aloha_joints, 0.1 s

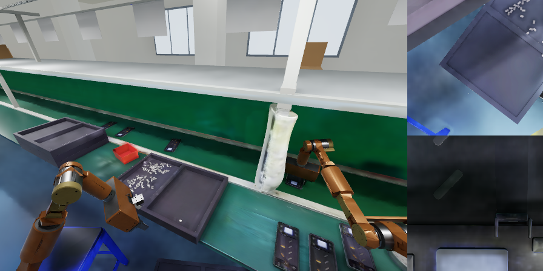R joints 165 -72 -77 -46 -3 89 27, 875 -485 11, 28 -19 -94, -55 -84 0, 80. L joints 32 87 -73 -116 -37 120 -1, 577 228 138, 22 -35 -91, -86 -52 0, 84. Base. Camera 201 2 660, 88 0 -48, 0 -100 -2
[0.550, 1.512, -1.267, -2.022, -0.650, 2.098, -0.025, 1.00, 2.875, -1.258, -1.337, -0.806, -0.050, 1.547, 0.477, 0.95, 0.000, 0.000, 0.000]

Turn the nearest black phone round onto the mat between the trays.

[0.540, 1.528, -1.250, -2.000, -0.648, 2.091, -0.015, 1.00, 2.862, -1.251, -1.336, -0.844, -0.035, 1.579, 0.460, 0.82, 0.000, 0.000, 0.002]
